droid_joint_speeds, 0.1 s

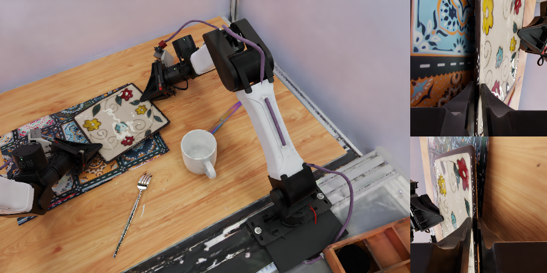R joints 2 139 88 6 -56 35, 504 -136 21, 37 84 -40, 9 -46 -88, 9. L joints -23 121 45 52 18 -66, 401 47 20, 68 -61 -41, 12 -46 88, 9. Camera -147 -38 721, 51 -23 -83, -46 -89 -4

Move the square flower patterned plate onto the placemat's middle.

[0.00, 0.00, 0.02, -0.01, 0.01, 0.00, 1.00, 0.00, 0.00, 0.01, -0.01, 0.00, 0.00, 1.00]
